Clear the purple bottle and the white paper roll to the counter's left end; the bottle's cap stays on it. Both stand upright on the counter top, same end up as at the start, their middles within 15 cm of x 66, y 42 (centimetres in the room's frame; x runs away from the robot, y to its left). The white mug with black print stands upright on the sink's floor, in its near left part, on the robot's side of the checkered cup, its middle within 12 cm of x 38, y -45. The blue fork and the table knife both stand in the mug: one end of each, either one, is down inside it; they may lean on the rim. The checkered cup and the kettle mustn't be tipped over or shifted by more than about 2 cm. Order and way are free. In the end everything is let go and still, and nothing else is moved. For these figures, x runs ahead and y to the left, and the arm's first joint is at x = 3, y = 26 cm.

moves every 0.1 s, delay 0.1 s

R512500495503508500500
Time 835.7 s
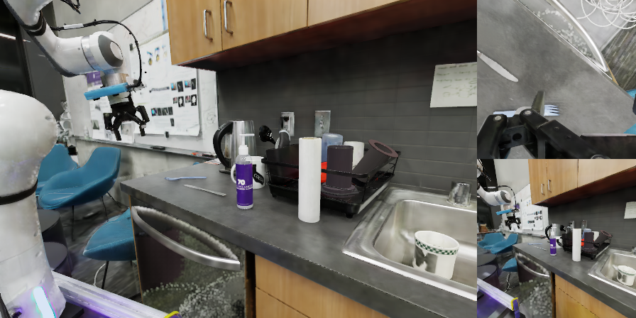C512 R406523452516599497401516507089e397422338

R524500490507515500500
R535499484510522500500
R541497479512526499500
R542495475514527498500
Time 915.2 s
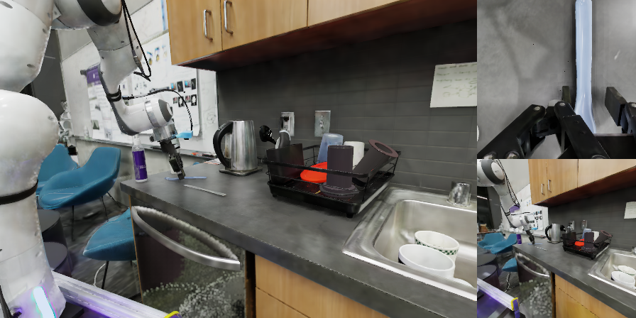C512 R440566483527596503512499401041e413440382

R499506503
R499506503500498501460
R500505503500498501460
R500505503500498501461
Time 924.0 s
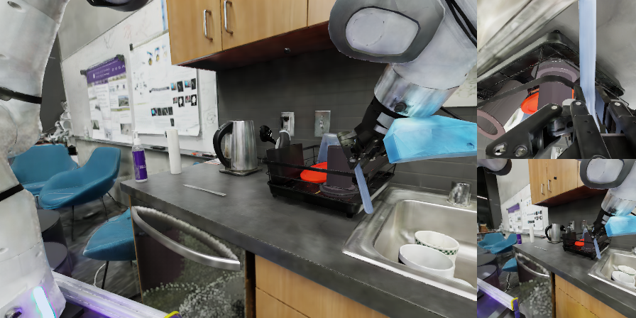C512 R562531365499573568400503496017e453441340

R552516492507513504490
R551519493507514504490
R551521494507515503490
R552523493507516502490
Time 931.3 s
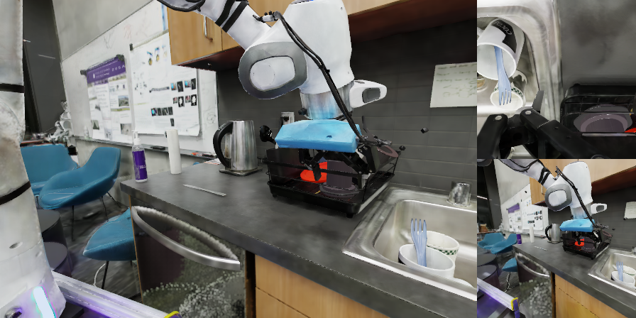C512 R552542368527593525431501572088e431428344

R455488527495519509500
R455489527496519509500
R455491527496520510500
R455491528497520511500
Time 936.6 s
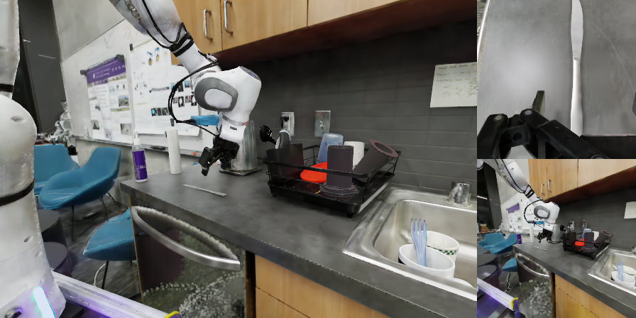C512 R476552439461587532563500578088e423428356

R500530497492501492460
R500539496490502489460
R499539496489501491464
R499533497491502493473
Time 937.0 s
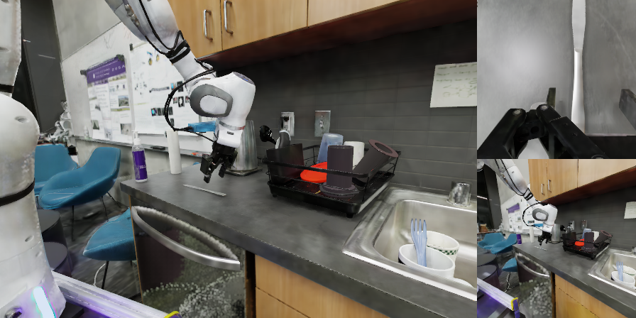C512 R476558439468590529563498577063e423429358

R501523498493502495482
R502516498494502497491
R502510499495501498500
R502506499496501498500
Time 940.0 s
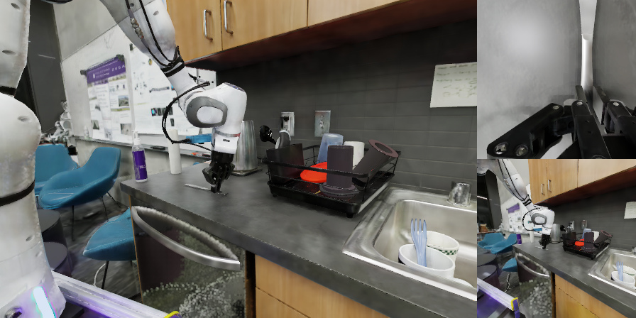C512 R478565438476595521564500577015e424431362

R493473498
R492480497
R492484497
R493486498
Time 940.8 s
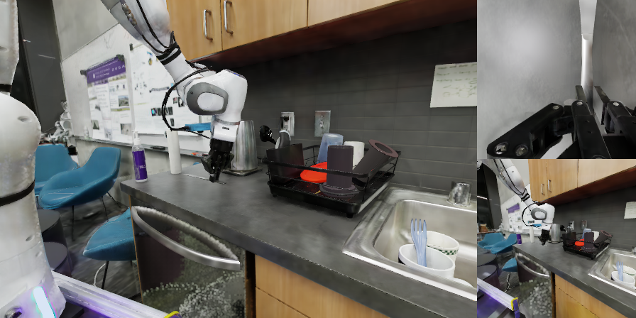C512 R477557438474594522565500576015e421428357

R499503500
R501503501
R502502501
R503501501
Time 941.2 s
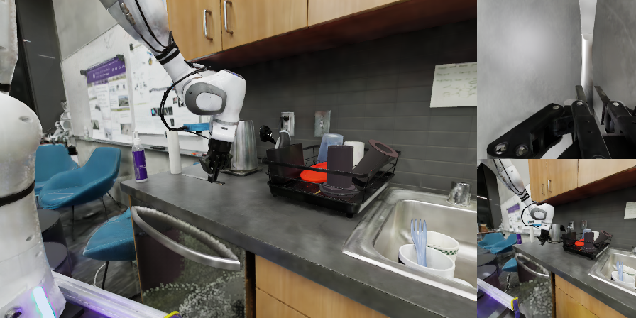C512 R476557438474594522565500576015e421428356

R503501501
R503501501
R502501502
R502501502
R502501502
R512497492497497496490
R522492481494493493490
R530486473491491490490
R534481470491490489490
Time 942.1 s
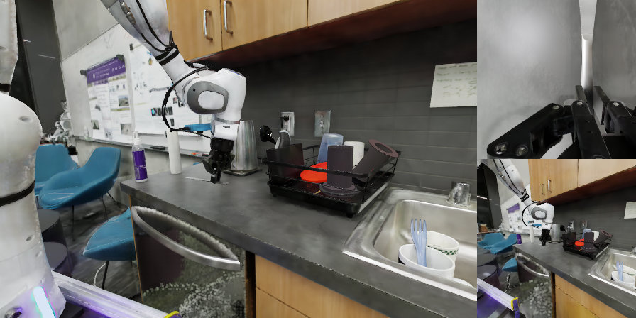C512 R480557435478596517561500579015e421428356

R533478468492489489490
R531477467492489490490
R530477466492488490490
R530477465493488490490
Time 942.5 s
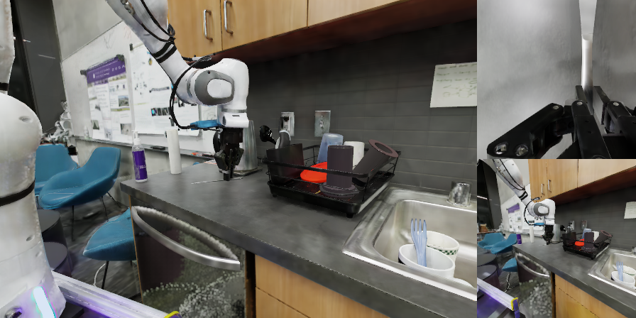C512 R491552426490599507552499585015e421427353

R530477465493486491490
R530477464494485491490
R531478464495483491490
R531478464495482491490
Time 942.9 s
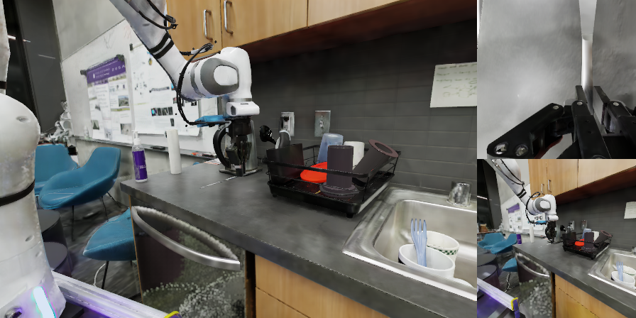C512 R502547417502600500542499591015e420426349

R532478465496480491490
R533479467497479491490
R533479468498478492490
R533480468498477492490
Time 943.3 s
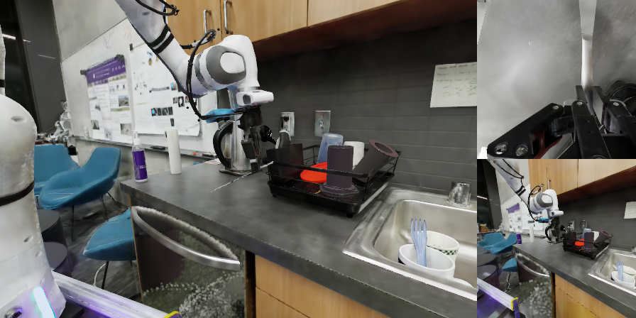C512 R513541408513599497526500597015e419425345

R533480468499477492490
R533480469499476492490
R533480470499475492490
R532480470500474492490
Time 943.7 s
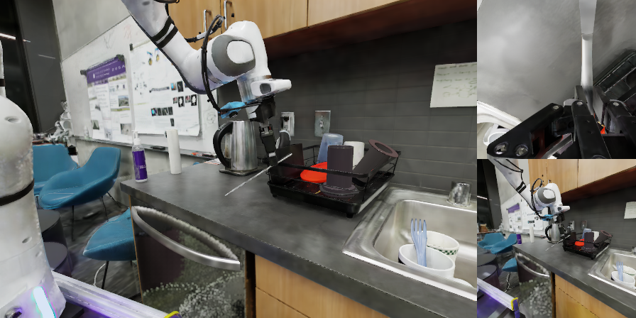C512 R525535400522598499506500600015e419424342

R533480471500474493490
R533480471500474494490
R533479474501474494490
R536478476502473494490
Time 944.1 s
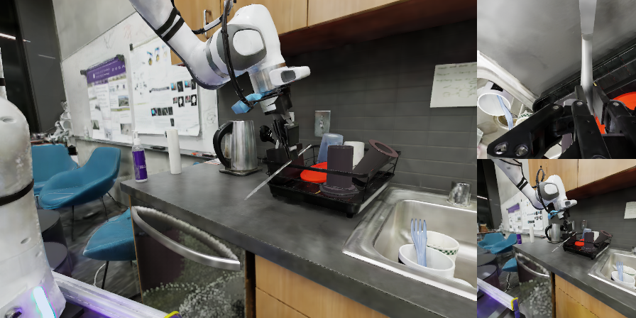C512 R536530391529596504483501599015e419424339

R538478478503473494490
R541480478503473494490
R544483478503473493490
R548486478503474493490
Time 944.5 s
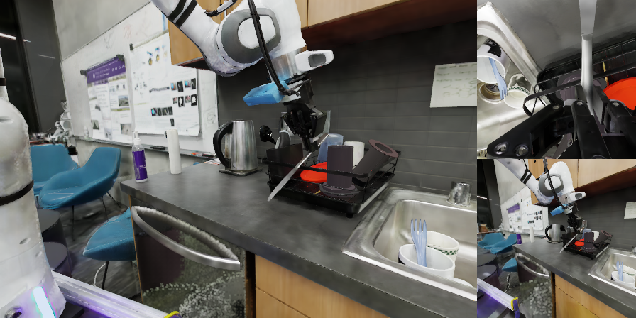C512 R545524384532594515460499592015e420424338

R551490479503474492490
R553493480503475492490
R553496482503475492490
R554498484504475492490
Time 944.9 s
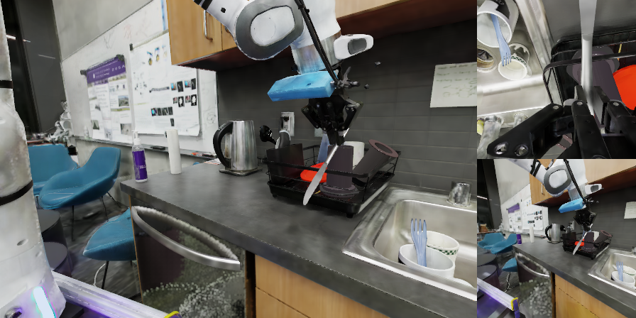C512 R558520377534590528440498580015e425426340

R555501486505475492490
R556503487506476492490
R558507490508477492490
R559510491509478491490
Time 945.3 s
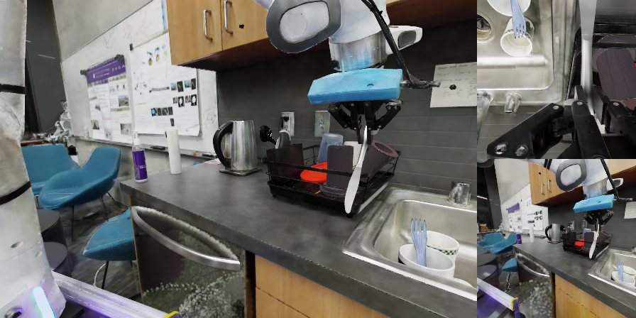C512 R570519371533586539425499566015e436430345

R560514493510480491490
R560517494511481491490
R557522494514481490490
R554526493516482490490
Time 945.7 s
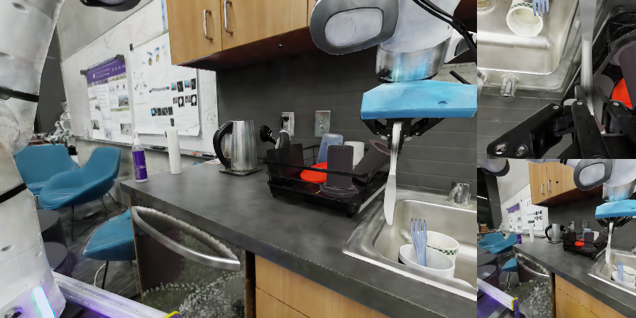C512 R584522368531579553415499552015e450439345

R543532492516485490490
R533535491516488490490
R521535493512491492490
R513532494508494493490
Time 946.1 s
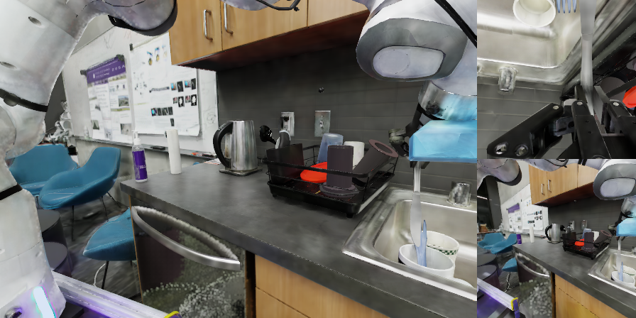C512 R593532364528570566409498541015e462450341

R508529495506496494490
R506526497505497495490
R506518498504498495490
R505517497504498496490
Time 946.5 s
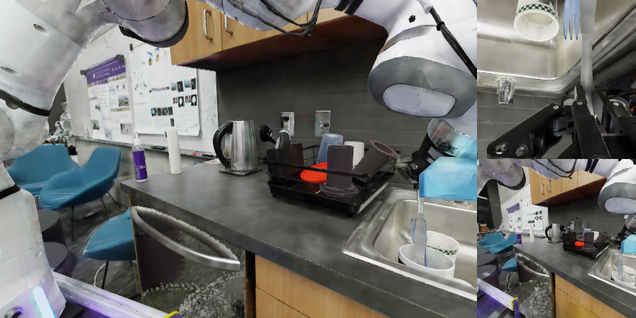C512 R593542362527568569408498538015e467455339

R505516496504498496490
R505515496504499495490
R506512496504499495490
R506511497504499495490
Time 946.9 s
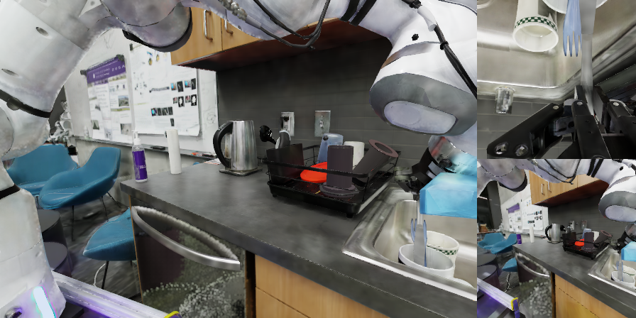C512 R593547361526568569407498538015e468457339

R506509498503499496490
R506509498503499496490
R506508498503499496490
R506508498503500495490
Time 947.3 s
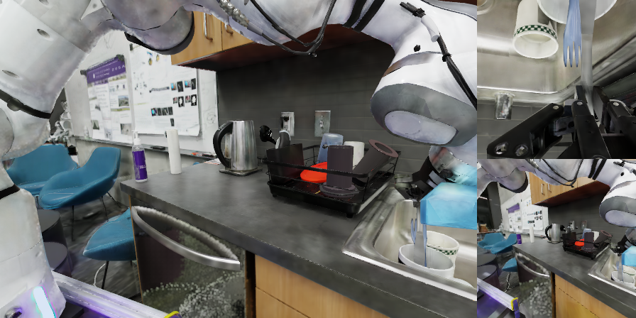C512 R592550360526568569407497537015e469458339

R506509497504500495490
R507507498504500495490
R506505498503500495490
R507503499503500495490
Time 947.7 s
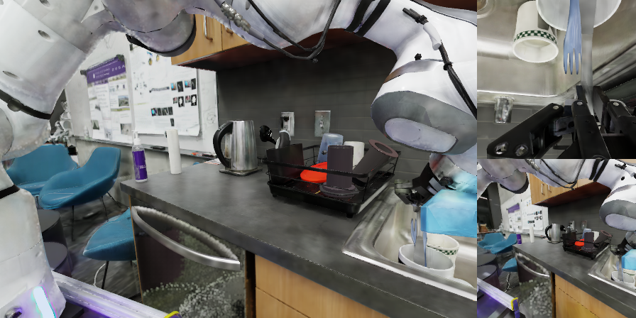C512 R592553359526567569407497537015e470459338

R507501500503500495490
R507500500503500495490
R507500500503500495490
R505501499503500496490
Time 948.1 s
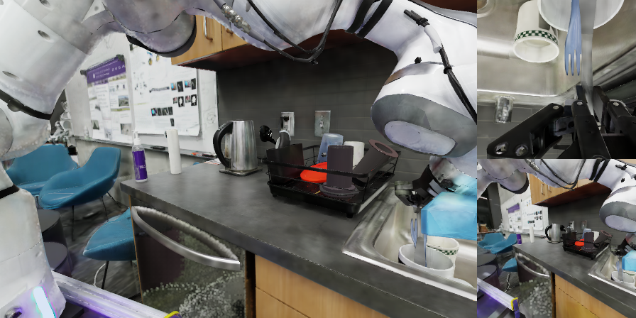C512 R593553359527566570407498537015e470459338

R504501499
R502501499
hold
R501499502
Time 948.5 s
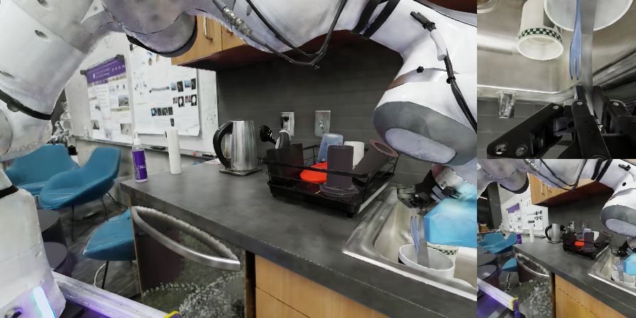C512 R594553359529564571407500537015e471460337

R501499502
hold
hold
hold
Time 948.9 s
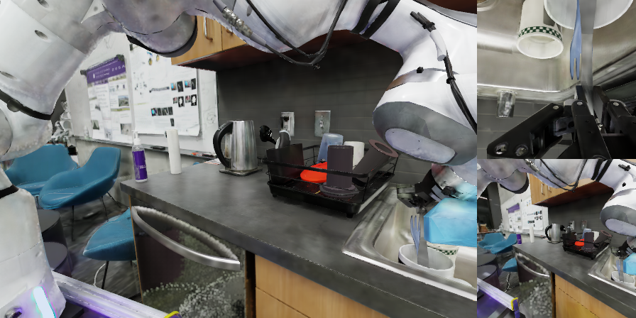C512 R594553359529564572407500537015e471460336

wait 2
R500500499499500501524
R500500499499500501524
R500501499499500501524
R499502499499500501516
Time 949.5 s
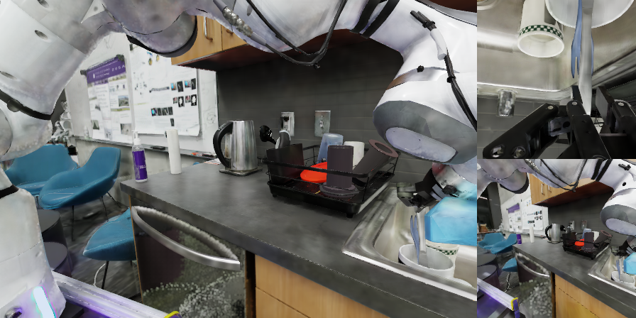C512 R594553359529563572407501537027e471460336

R499502499499500501508
R499502499
R499502499
R499502499
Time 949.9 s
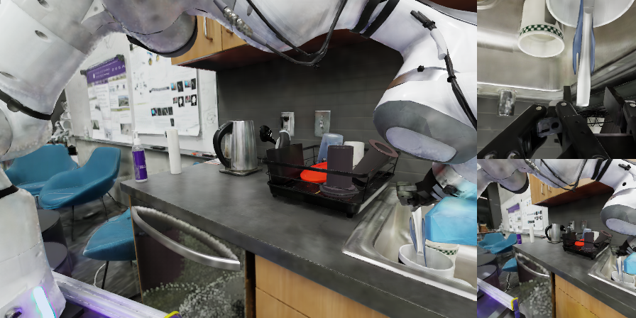C512 R594553359529564572407501537039e471460337

hold
hold
hold
hold
R497492495
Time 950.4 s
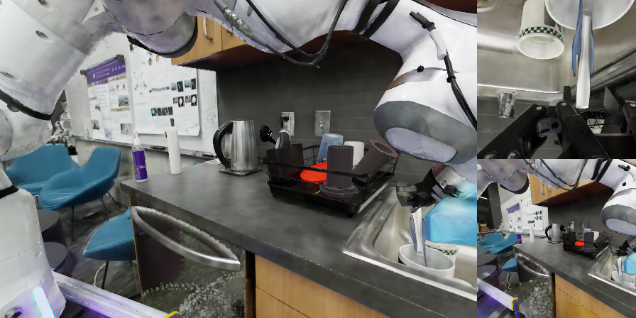C512 R594553359529564571407500537039e471460337

R495483489
R490467480
R485453473
R480437471502499501540
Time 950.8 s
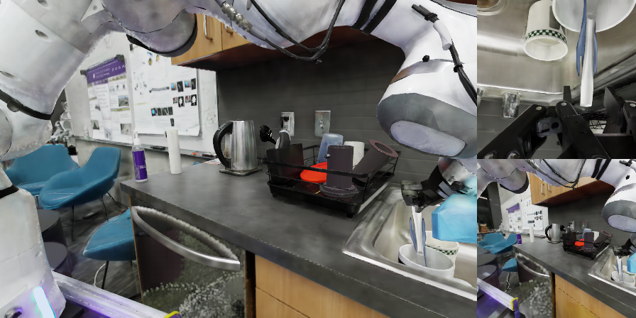C512 R595551355529566569407501538039e470459336

R476429471503499501540
R476422477504499501540
R476420483504499501539
R479442493504499501530
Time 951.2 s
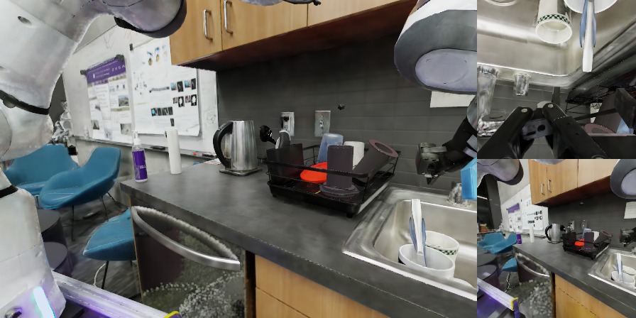C512 R593532345530566569408502538063e465452333

R482465499503498501521
R485485503503498501513
R486498505503498501500
R487500505503498501500
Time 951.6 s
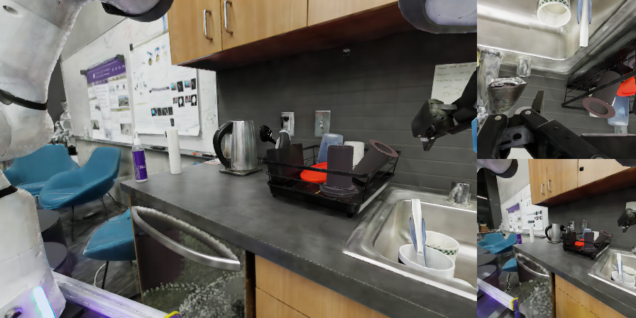C512 R591520343530566569408502538088e461447332

R488499505503498501500
R490496504503498500500
R492494503
R495494502
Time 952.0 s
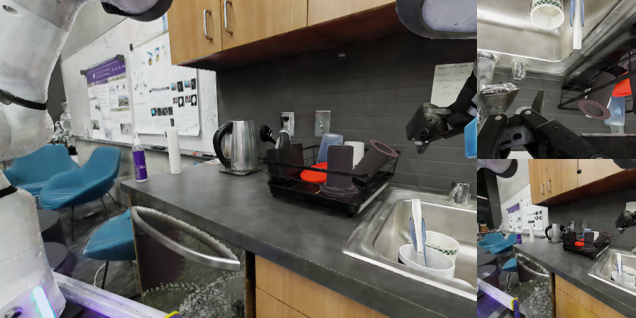C512 R589521344528566570407499538088e461447331

R497495501
R499498500
hold
R501502500
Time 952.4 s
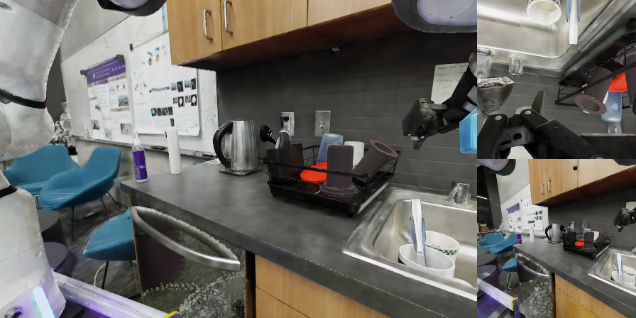C512 R588520344528564571407499537088e459446331

R502502500
R502501500
R503500499
R503500499
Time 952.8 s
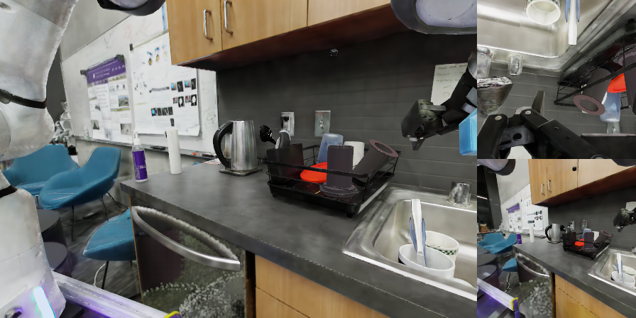C512 R588520344528564572407500537088e459446331

R503500499
R503500499
R503500499
R503500500
R503500500
R503500500
R503500500
R503500500
R502501500
R502501500
R502502500
R502502500
R502501500
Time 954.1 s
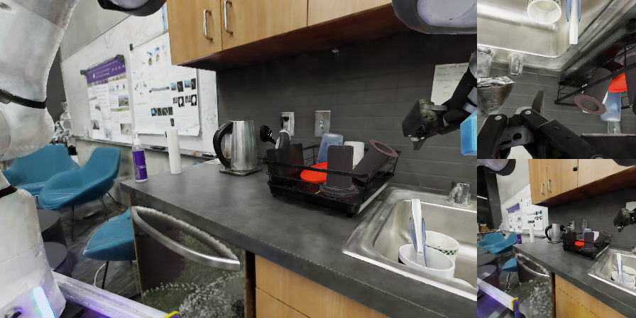C512 R588520344528564572407500537088e459446331

done
